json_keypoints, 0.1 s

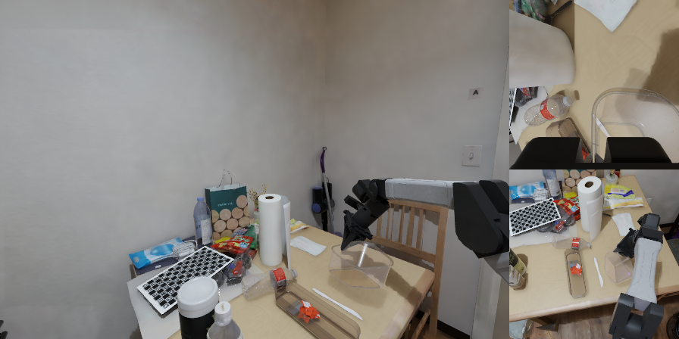R 494 -158 154, 56 22 -80, -56 -61 -56, 1. Camera 164 455 525, 79 -60 -14, -61 -79 -4
{"arm": {"points": [427.5, -184.5, 250.4, 500.1, -151.4, 160.2, 488.4, -164.3, 148.5]}}

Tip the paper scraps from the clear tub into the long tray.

{"arm": {"points": [410.4, -196.3, 260.7, 488.6, -187.2, 169.5, 478.7, -202.8, 161.8]}}
